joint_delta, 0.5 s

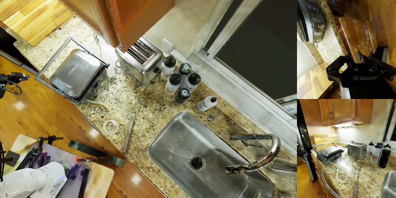R joints 46 43 11 -99 -65 122 57, 478 456 18, 57 -36 -74, -48 59 -65, 31. Camera 388 -459 1001, 23 8 -97, 34 -94 0

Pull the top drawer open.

R507606489589445545385501
